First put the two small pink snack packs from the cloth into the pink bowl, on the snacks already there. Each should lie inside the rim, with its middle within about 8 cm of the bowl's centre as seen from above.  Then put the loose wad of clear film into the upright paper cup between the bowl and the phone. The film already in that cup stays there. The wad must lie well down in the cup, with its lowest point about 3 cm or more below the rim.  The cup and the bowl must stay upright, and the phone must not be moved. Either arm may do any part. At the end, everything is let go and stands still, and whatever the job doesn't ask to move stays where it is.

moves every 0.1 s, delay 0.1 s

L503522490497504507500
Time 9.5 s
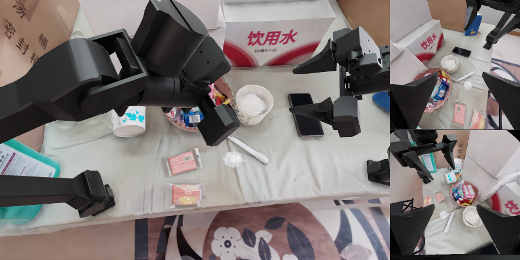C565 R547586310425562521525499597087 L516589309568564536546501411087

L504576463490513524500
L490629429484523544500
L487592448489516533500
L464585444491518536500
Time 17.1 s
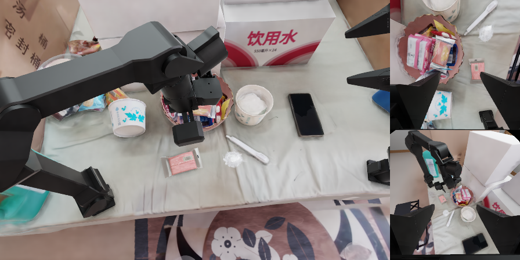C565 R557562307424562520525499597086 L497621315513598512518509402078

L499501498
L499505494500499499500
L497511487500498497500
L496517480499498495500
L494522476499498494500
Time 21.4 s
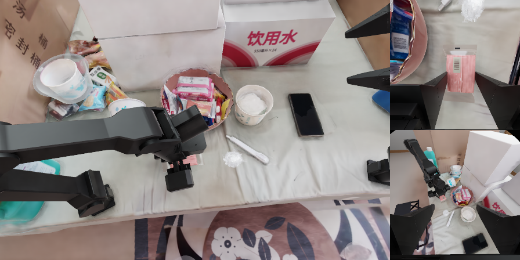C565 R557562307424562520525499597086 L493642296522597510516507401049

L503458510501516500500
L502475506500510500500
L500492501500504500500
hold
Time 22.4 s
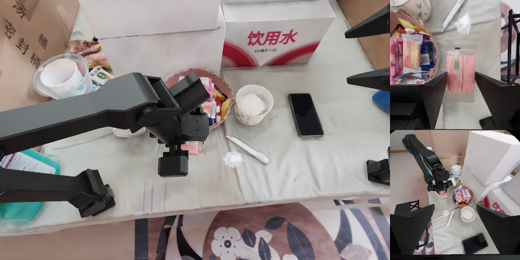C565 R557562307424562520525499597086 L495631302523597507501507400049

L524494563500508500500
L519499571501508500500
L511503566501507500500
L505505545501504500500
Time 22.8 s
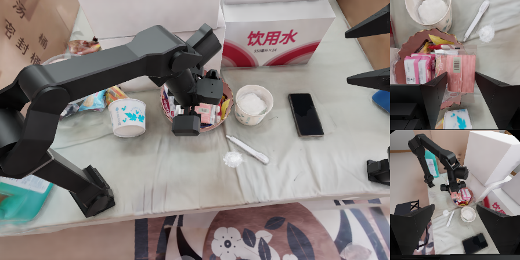C565 R557562307424562520525499597086 L503631328524597504490507401049

L503502519
L501501504
hold
hold
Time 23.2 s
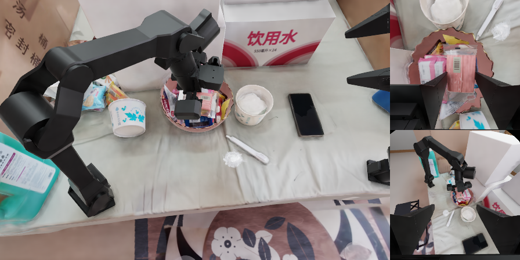C565 R557562307424562520525499597086 L503631333524597504489507401049

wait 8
L502503501500496500490
L503508503500492500490
L502506502499494500517
L500503501499498500518
L500499500500500500513
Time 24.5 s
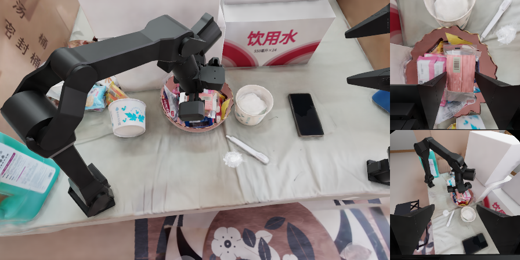C565 R557562307424562520525499597086 L504633334524597505496506400069

hold
hold
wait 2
L504490494500502500500
L507479487499505501500
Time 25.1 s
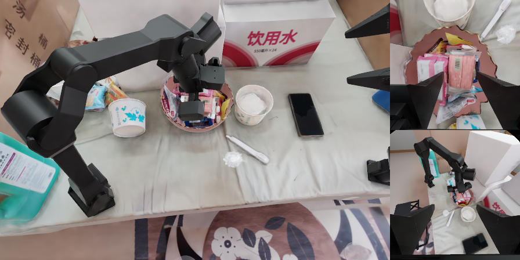C565 R557562307424562520525499597086 L504632333524597505495506400065

L513473478498508502507
L516473472497510502507
L518475468496511502510
L518476468496510503506
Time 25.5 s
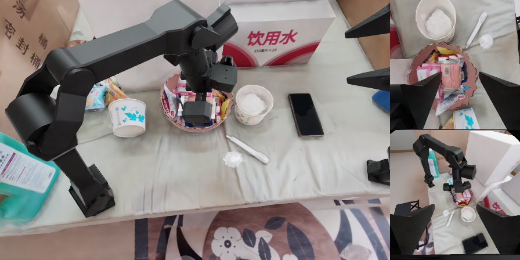C565 R557562307424562520525499597086 L511622323522598498483502401074

L511485481498506502500
L504495494
hold
hold
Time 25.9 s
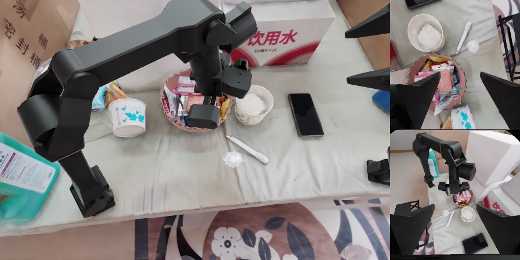C565 R557562307424562520525499597086 L513618318520598496478500403078

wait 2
L502505498
L510515492
L521529484
L526541476
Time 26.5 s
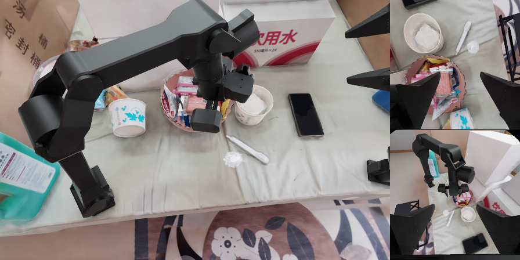C565 R557562307424562520525499597086 L517624315520598496477500403078

L526548469
L524550465499499500500
L518546465
L511536470
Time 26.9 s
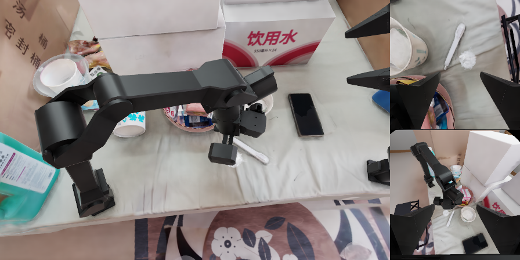C565 R557562307424562520525499597086 L526643302520598495478499402078

L506522480
L502509492
L501502499
hold
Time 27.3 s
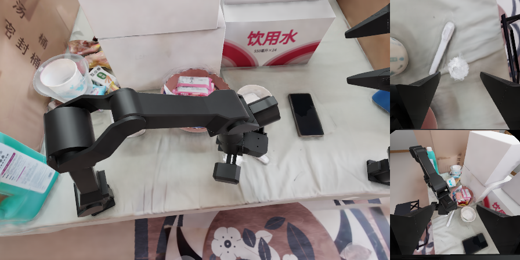C565 R557562307424562520525499597086 L528648297520598495478499402078

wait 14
L501505500500500500495
L503510500500500500495
L504514500500500500492
L503514500500500500494
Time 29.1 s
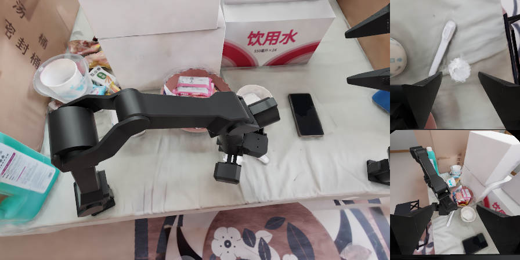C565 R557562307424562520525499597086 L529651297520598495478500402070

L503514499500500500493
L502513499
L501508499500500500492
L500503500500500500492
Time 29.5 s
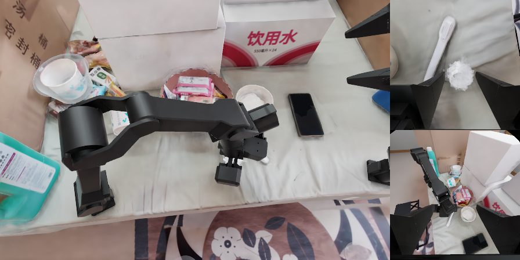C565 R557562307424562520525499597086 L530656297520598495478500402060

L500500500500500500495
L500500500500499500492
L500500500500499500492
L500500500500500500492
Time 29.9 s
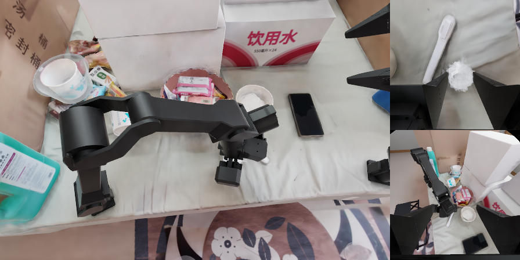C565 R557562307424562520525499597086 L530656297520598496479500402041

L500500500500500500492
L500500500500500500495
L500500500500500500492
L500500500500500500495
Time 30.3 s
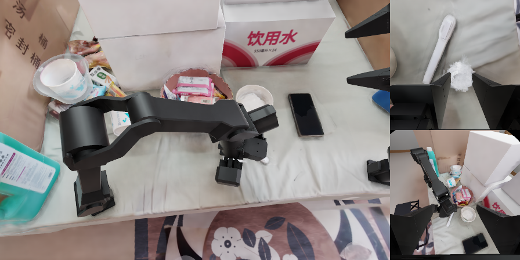C565 R557562307424562520525499597086 L530656297520598496479500402035

L500500500500500500492
L500500500500500500492
L500500500500500500495
L500500500500500500495
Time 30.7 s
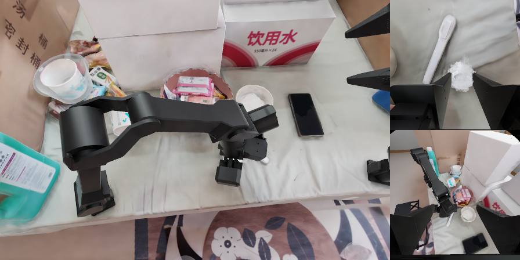C565 R557562307424562520525499597086 L530656297520598496479500402033

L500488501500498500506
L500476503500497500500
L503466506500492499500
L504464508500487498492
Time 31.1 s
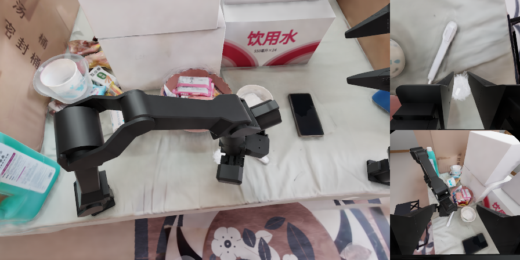C565 R557562307424562520525499597086 L530648298520598496483500402030

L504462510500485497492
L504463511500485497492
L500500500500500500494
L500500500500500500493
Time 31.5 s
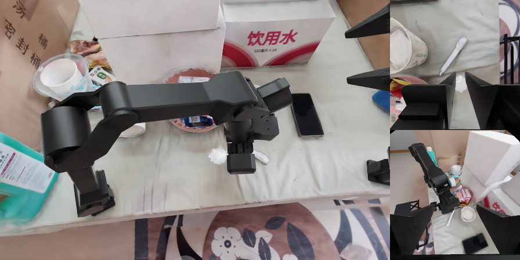C565 R557562307424562520525499597086 L532637301524597501500501400001

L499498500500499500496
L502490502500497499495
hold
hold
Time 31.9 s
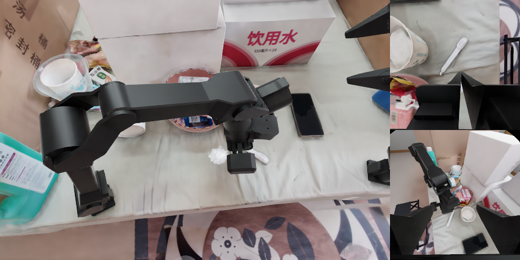C565 R557562307424562520525499597086 L531637301523597500499500400000

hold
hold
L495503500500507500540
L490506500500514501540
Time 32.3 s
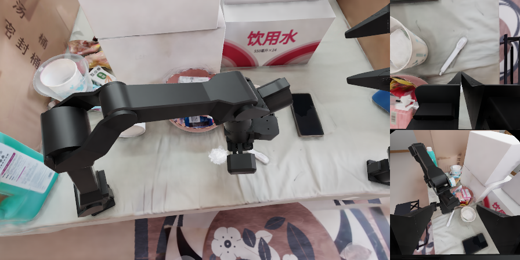C565 R557562307424562520525499597086 L531638301523597500497501400014

L491506500500513501526
L492505499500512500540
L491505499501512500538
L491505499501513501527
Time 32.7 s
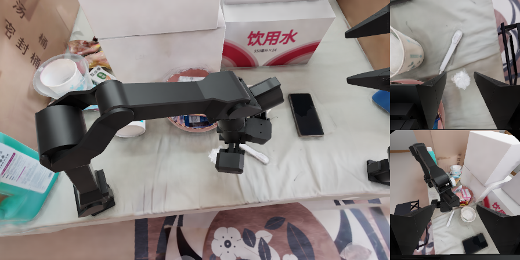C565 R557562307424562520525499597086 L527640301522597496478501402075

L492505499500512501505
L492504499500511501500
L492505499500511501500
L494503499500509500500
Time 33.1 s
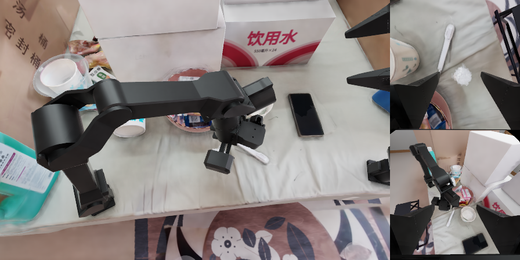C565 R557562307424562520525499597086 L524642301520598492463500407080

L494504499500508500500
L494503499500508501500
L494503499500507501500
L496502500501506500500
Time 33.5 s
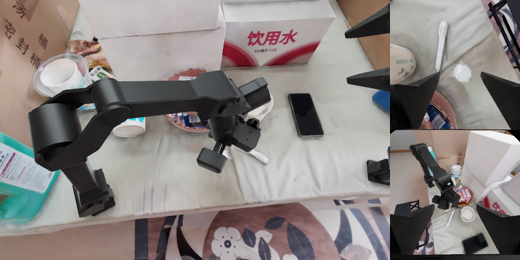C565 R557562307424562520525499597086 L522643300518598490453500412080

L496503500500506500500
L496503499500506500500
L497502499500504500500
L496502499500504501500
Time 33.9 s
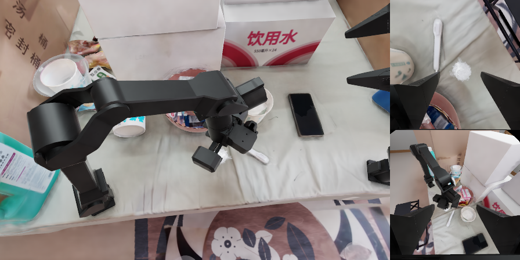C565 R557562307424562520525499597086 L520644300518598489447500415080

L496501500500505500500
L496502500500506500500
L496503499500506501500
L496502499500506501500
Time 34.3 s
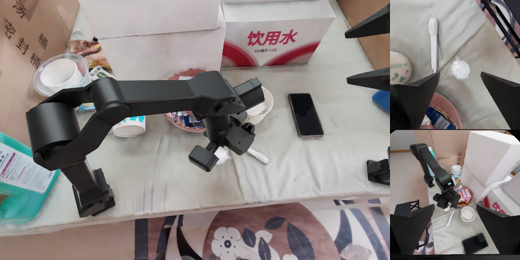C565 R557562307424562520525499597086 L519644300517598488441500419080

L496502500500506500500
L496503500500505500500
L497502500500503500500
hold
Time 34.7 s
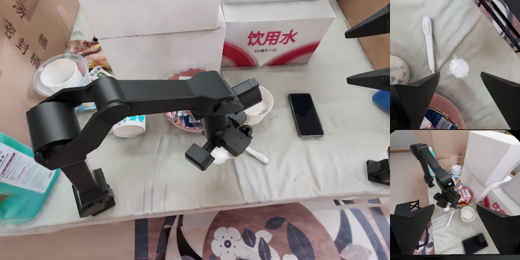C565 R557562307424562520525499597086 L517645300515598486436499423080

hold
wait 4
L500502499
L500504499
L501505500
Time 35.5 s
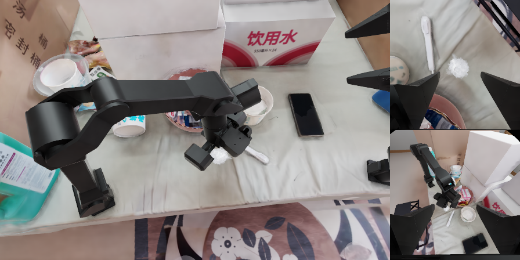C565 R557562307424562520525499597086 L517646300515598486436499423080

L501504500
L501503500
L500503500500500501493
L500504500500500501493
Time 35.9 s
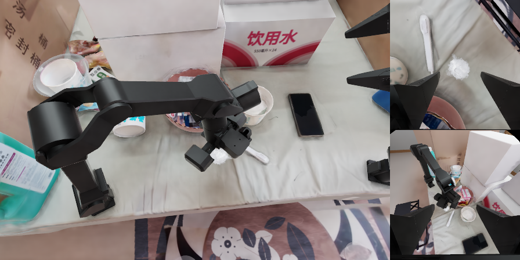C565 R557562307424562520525499597086 L518647300515598486436499423073

L501504500
L501504500
L500503500
L500503500
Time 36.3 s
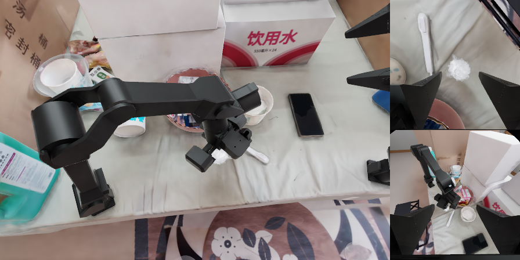C565 R557562307424562520525499597086 L518649300515598486436499424073

L501504500
L501505500
L501505500
L500503500
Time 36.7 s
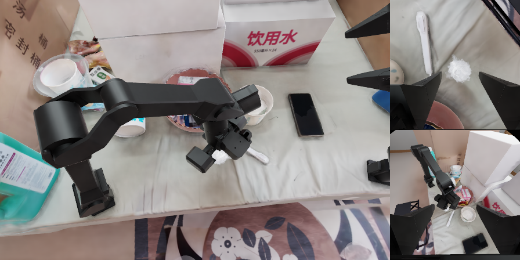C565 R557562307424562520525499597086 L518650300515598486436499424073

L500503500500500500493
L500504501501500500493
L500505500
L501505500
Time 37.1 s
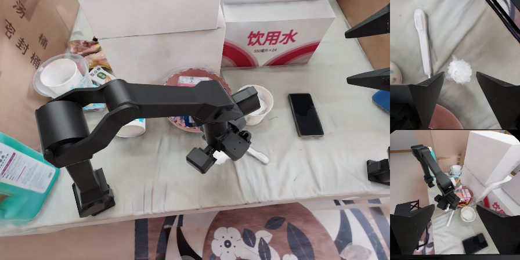C565 R557562307424562520525499597086 L518652300515598487435500424067

L501503500
L500503500
L500504500
L500505499
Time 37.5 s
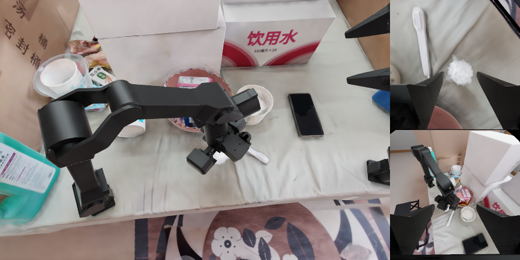C565 R557562307424562520525499597086 L518653300515598487435500424065

L500505499
L500503500
L500503500
L501504500
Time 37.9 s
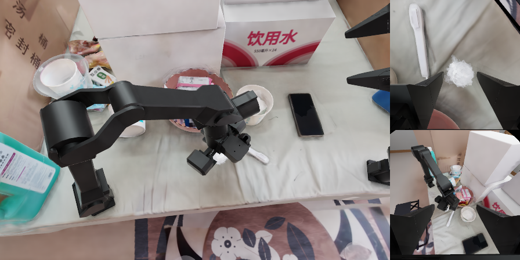C565 R557562307424562520525499597086 L519654300515598487435500424065

L501505500
L500505500
L500504500
L500504500
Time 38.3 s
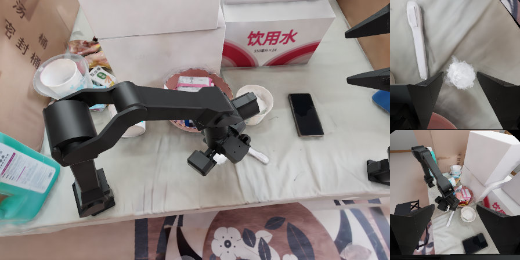C565 R557562307424562520525499597086 L519656300515598487435499424065

L500504500
L500503500
L500500500
L500500500
